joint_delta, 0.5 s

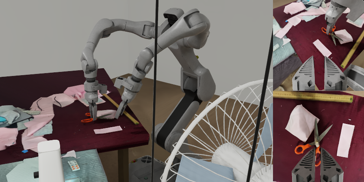R joints 54 -28 -133 -81 -6 36 48, 514 -145 39, -1 0 -100, 8 100 0, 21. L joints -82 42 150 -126 -110 26 7, 462 77 130, 24 -34 -91, -82 -57 0, 46. Base. Camera 1247 1398 828, -53 -78 -34, -83 56 0

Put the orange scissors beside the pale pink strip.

R473548515579485557486488 L500500500500500500500502 B500500500
